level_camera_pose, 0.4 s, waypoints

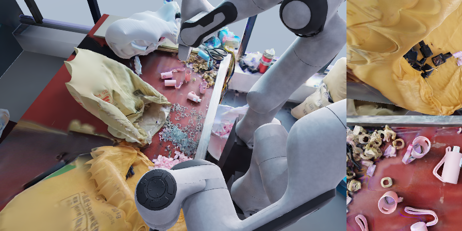R 73 784 859, 0 100 1, -34 1 -94, 38. L -27 690 118, 0 100 1, 19 -1 98, 78. Camera 1002, 0 84 54, 100 0 0
R518696465500600501466501406038 L493672280500600501519499598078

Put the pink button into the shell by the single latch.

R518696465500600499466499406039 L493672279500600501519499598078
